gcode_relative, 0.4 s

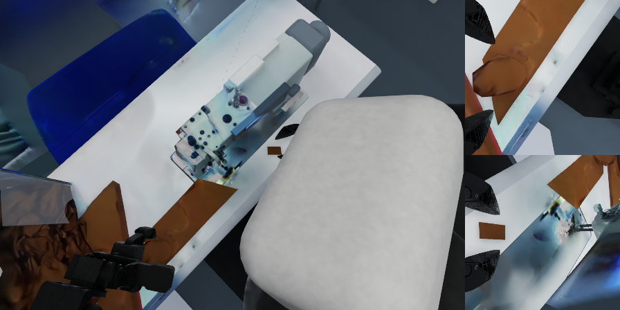R 203 -192 38, 47 55 -69, 76 -65 0, 52. L 244 286 80, -12 -8 -99, -56 83 0, 92. Camera 161 56 872, 15 -15 -98, -71 -70 0

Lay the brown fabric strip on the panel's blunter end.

T1 G91 G1 X-1.6 Y-0.2 Z-23.0 A-0.1 B-0.1 C-1.5 S51.5
T2 G91 G1 X-0.3 Y-0.1 Z-0.2 A0.0 B0.0 C0.0 S92.4
